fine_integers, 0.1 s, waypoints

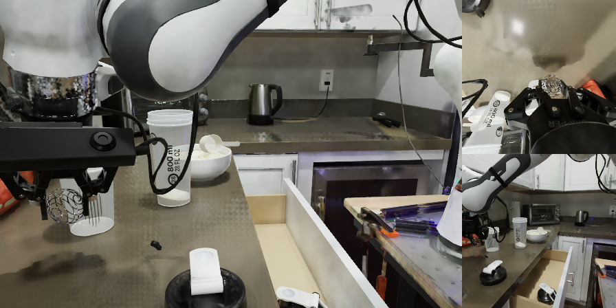R 734 119 78, 19 -34 -92, 93 36 6, 47. Camera 525 563 270, -6 -97 -25, -100 6 0
73382,11859,7786,15821,22733,-2413,4739

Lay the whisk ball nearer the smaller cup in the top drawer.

73556,11983,7835,15859,22719,-2394,757
